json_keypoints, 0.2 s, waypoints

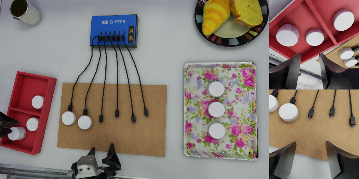R 177 24 56, 89 21 -40, 24 -97 2, 62. L 242 335 98, 17 6 -98, 73 -68 8, 36. Camera 300 -206 705, 11 19 -98, 2 -98 -19
{"right": {"points": [69.8, -1.0, 104.0, 166.8, 64.3, 54.8, 186.5, -15.5, 56.6]}, "left": {"points": [221.1, 327.8, 216.3, 262.0, 316.2, 100.7, 221.6, 354.1, 96.0]}}

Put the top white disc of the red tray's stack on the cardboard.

{"right": {"points": [67.9, -0.4, 109.6, 167.7, 64.1, 65.0, 185.5, -16.7, 64.6]}, "left": {"points": [204.3, 374.2, 201.5, 244.6, 366.5, 85.2, 197.0, 396.3, 80.4]}}
